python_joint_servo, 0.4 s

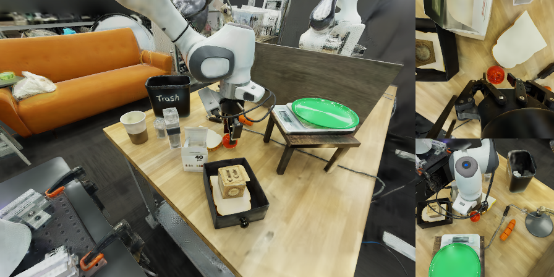R joints 22 46 -36 -105 39 139 0, 623 -125 51, 0 0 -100, 59 81 -1, 64. Camera 197 -385 445, 59 50 -63, 65 -76 1
arm.servo_j([0.393, 0.797, -0.622, -1.834, 0.680, 2.424, 0.001])
arm.gripper.move(0.064)

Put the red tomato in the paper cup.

arm.servo_j([0.378, 0.816, -0.615, -1.810, 0.679, 2.417, -0.005])
arm.gripper.move(0.065)
